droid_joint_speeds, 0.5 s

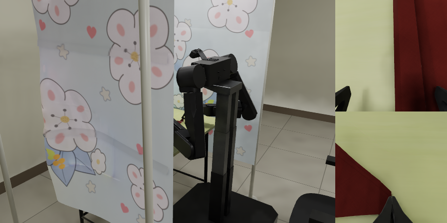R joints 20 24 24 -117 -12 -29 33, 306 -202 31, 83 4 -56, 4 -100 0, 0. L joints -14 -13 -17 118 -10 21 -64, 321 221 41, 66 20 -72, 5 -97 -23, 100. Camera -757 1456 795, 55 -76 -34, -81 -59 0

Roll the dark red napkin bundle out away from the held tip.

[0.00, 0.00, 0.00, 0.00, 0.00, 0.00, 0.00, 1.00, -0.05, -0.10, 0.16, 0.01, 0.18, -0.09, 0.07, 0.01]
